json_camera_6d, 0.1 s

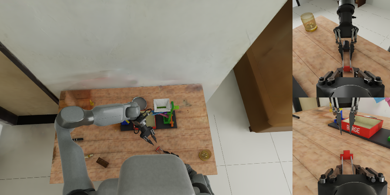R 106 364 1220, -62 -30 73, 70 -64 32, 29. L 52 290 1187, 50 76 42, -70 64 -32, 25. Camera 1272, 0 -44 -90
{"right": {"position": [0.106, 0.364, 1.220], "rotation": [-0.368, -0.705, -0.607, 0.697, -0.641, 0.322], "gripper": 0.029}, "left": {"position": [0.052, 0.290, 1.187], "rotation": [0.510, 0.134, -0.850, -0.699, 0.641, -0.319], "gripper": 0.025}}

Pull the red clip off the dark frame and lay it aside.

{"right": {"position": [0.107, 0.364, 1.221], "rotation": [-0.368, -0.705, -0.606, 0.697, -0.641, 0.322], "gripper": 0.000}, "left": {"position": [0.052, 0.293, 1.192], "rotation": [0.509, 0.135, -0.850, -0.699, 0.640, -0.317], "gripper": 0.024}}
